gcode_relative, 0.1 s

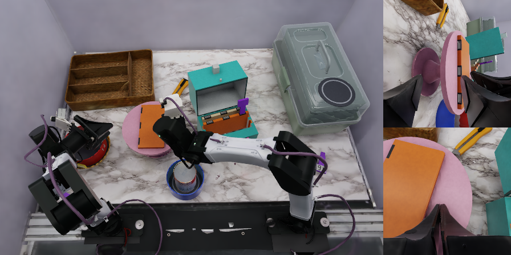R 310 113 139, 86 28 -43, 30 -95 0, 0. L 299 337 131, 82 -51 -24, 0 -42 91, 53. Camera -156 38 956, 48 0 -88, -1 -100 -1

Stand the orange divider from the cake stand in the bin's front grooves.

T2 G91 G1 X0.0 Y0.0 Z0.0 A0.0 B0.0 C0.0 S54.0
